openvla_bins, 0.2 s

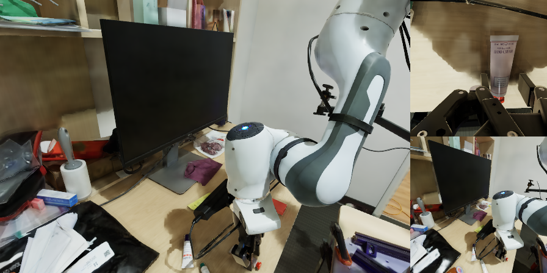R 116 302 517, 12 92 38, 58 -38 72, 40. Camera 507, 8 -89 -45

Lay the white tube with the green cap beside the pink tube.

142 127 129 129 133 119 116
